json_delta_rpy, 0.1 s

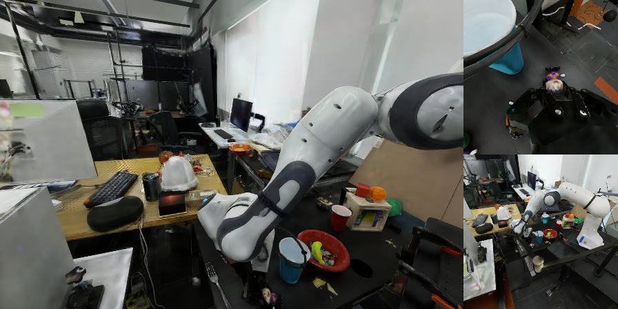R 441 275 15, -50 -28 -82, -49 87 0, 41. Camera 247 601 602, 70 -61 -36, -65 -76 4

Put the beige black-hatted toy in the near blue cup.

{"arm": {"position": {"x": 0.4, "y": 0.2, "z": -0.2}, "rotation": {"roll": 0.1, "pitch": 0.0, "yaw": 0.2}, "grip": 0.01}}
